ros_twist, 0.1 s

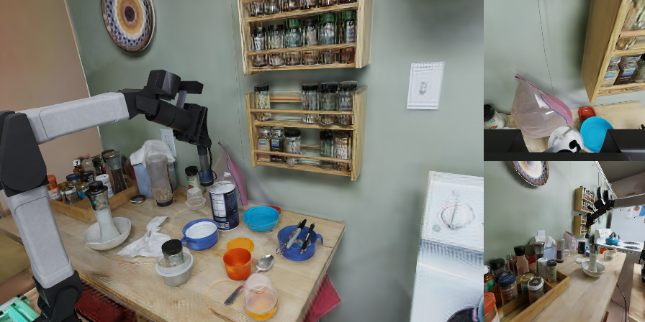R 456 -50 295, 86 -8 -49, -10 -99 -1, 24. Camera -158 -602 548, 77 53 -36, 54 -84 -9

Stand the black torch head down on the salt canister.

twist: {linear: {x: 0.081, y: -0.010, z: -0.005}, angular: {x: 0.00, y: -0.02, z: 0.02}}
gripper: {position: 0.013}
